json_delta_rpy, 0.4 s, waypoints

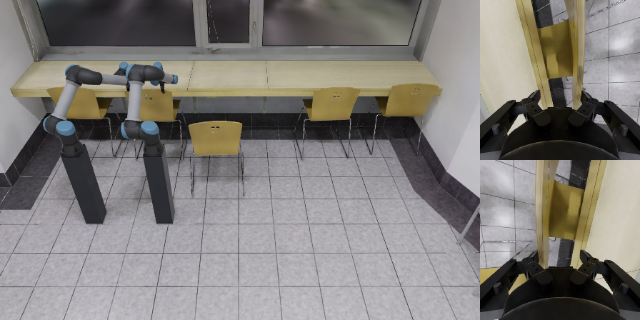R 788 -264 84, 34 0 -94, 93 13 34, 85. L 792 11 90, 37 0 -93, -92 16 -37, 85. Camera -2283 -935 1819, 77 0 -64, 0 -100 0

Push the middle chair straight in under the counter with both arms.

{"right": {"position": {"x": 31.7, "y": -1.9, "z": -2.0}, "rotation": {"roll": 0.0, "pitch": 0.0, "yaw": 0.4}}, "left": {"position": {"x": 31.3, "y": -0.9, "z": -1.2}, "rotation": {"roll": 0.0, "pitch": -0.4, "yaw": 0.4}}}
